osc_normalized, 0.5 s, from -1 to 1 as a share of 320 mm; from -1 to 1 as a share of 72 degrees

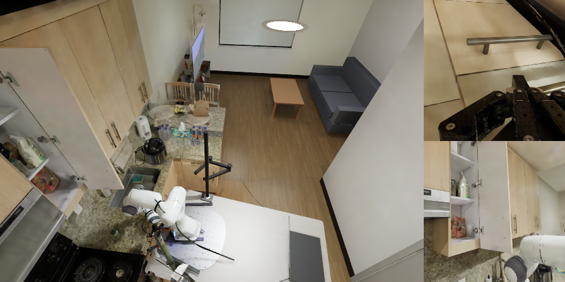R 335 -20 -75, 36 45 -82, -29 88 36, 0. Camera -386 570 1858, 17 -70 -69, -97 -23 0

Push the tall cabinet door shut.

[-0.090, 0.039, 0.202, -0.085, 0.247, -0.017, 1.00]
